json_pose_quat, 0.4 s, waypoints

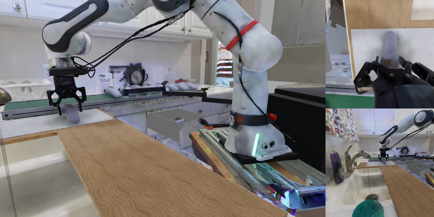R 649 -238 41, -12 13 -98, 89 45 -5, 76. Camera 400 591 237, -16 -96 -22, -99 17 0
{"arm": {"position": [0.649, -0.238, 0.041], "rotation": [0.085, -0.525, -0.846, -0.026], "gripper": 0.076}}

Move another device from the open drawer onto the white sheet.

{"arm": {"position": [0.649, -0.250, 0.144], "rotation": [0.082, -0.557, -0.825, -0.044]}}
